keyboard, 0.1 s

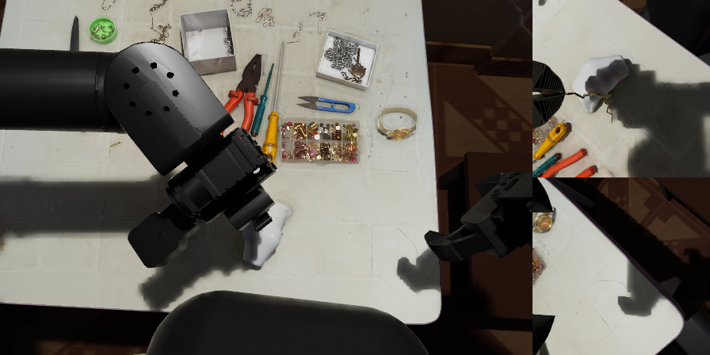R 267 722 112, -18 97 19, -74 0 -67, 94. L -18 710 125, 14 99 5, -59 5 80, 1. Camera 863, 0 97 22, 100 0 0

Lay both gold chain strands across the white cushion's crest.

L> d10 f3 s6 e4 x1
